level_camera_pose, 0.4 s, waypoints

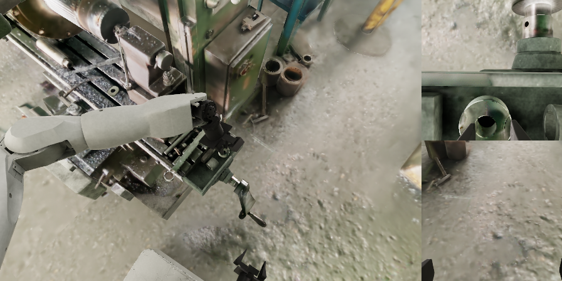R 196 1188 -52, 51 37 78, 84 -2 -54, 89. L 48 822 313, 33 91 -26, -62 0 -79, 24. Base. Camera 820, 0 92 39, 100 0 0
R549797237551537578584498446089 L512705328533591474438500421024 B500500500

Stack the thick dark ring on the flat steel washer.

L513705329533591474438500421025
